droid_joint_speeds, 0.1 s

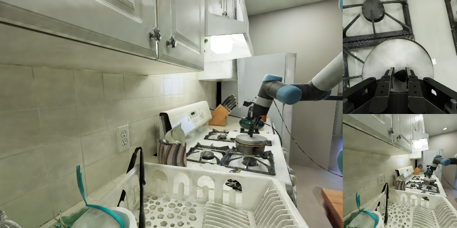R joints -256 -84 124 -145 -80 -47, 296 -449 141, 23 -21 -95, -47 -88 8, 20. Camera 567 486 380, 17 -97 -15, -99 -17 -2

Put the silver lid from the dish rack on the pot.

[0.00, 0.02, 0.01, -0.08, 0.01, 0.05, 1.00]
